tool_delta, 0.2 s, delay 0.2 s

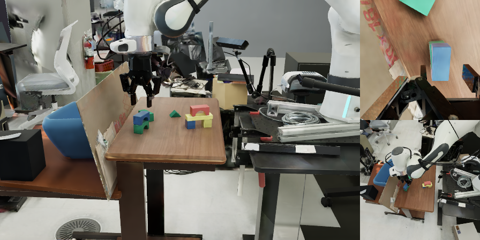R -124 333 1087, 0 100 0, 92 0 -39, 54. Camera 428, 0 34 94, 100 0 0

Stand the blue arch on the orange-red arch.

R499500513500500500501
